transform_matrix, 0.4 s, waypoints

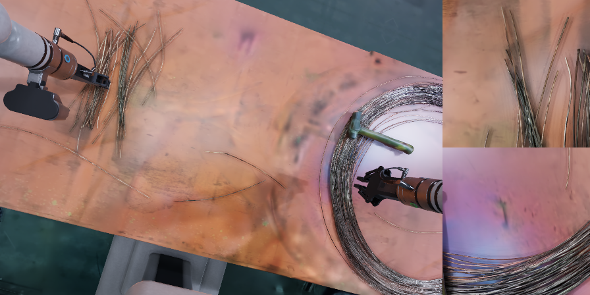R 353 -361 105, 0 1 -100, -99 15 0, 13. L 405 309 30, 8 -22 -97, -3 97 -23, 11. Camera 295 80 709, 7 -14 -99, 28 -95 15
right matrix: -0.149 -0.989 0.002 0.353 -0.989 0.149 0.008 -0.361 -0.008 -0.001 -1.000 0.105; gripper: 0.013
left matrix: -0.996 -0.033 0.078 0.405 -0.050 0.973 -0.224 0.309 -0.069 -0.228 -0.971 0.030; gripper: 0.011

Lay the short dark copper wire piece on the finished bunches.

left matrix: -0.996 -0.032 0.085 0.405 -0.051 0.973 -0.223 0.307 -0.076 -0.226 -0.971 0.030; gripper: 0.013
